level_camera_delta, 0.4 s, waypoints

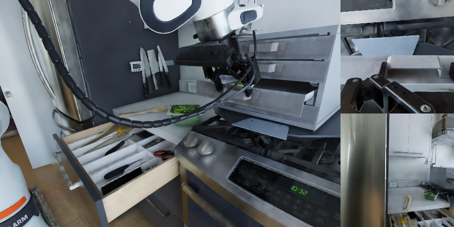R 168 121 477, 35 90 28, -60 -1 80, 88. Camera 339, -2 33 94, 100 7 0

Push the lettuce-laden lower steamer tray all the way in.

R567500542512500482501
